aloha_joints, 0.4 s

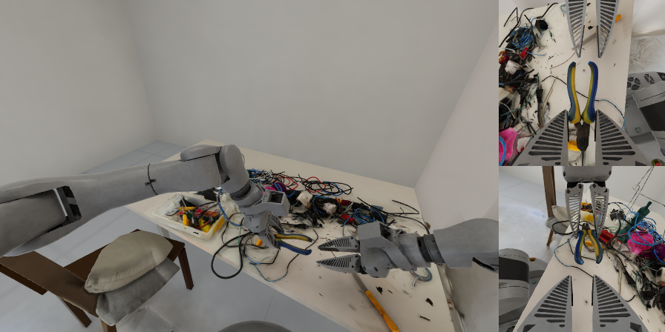R joints -116 -66 26 -126 23 -12 43, 264 -191 101, 42 64 -65, 91 -32 27, 36. L joints 9 41 74 -121 -5 50 -58, 320 -66 108, 12 -45 -88, -91 29 -28, 47. Base. Camera -118 24 617, 87 0 -49, 0 -100 0
[0.152, 0.718, 1.290, -2.109, -0.091, 0.864, -1.008, 0.39, -2.024, -1.153, 0.455, -2.195, 0.408, -0.209, 0.750, 0.30, 0.000, 0.000, 0.000]

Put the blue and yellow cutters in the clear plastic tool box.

[0.344, 0.981, 1.030, -2.241, -0.276, 0.928, -0.825, 0.02, -2.217, -0.920, 0.627, -2.283, 0.370, -0.257, 0.756, 0.33, 0.000, 0.000, 0.000]
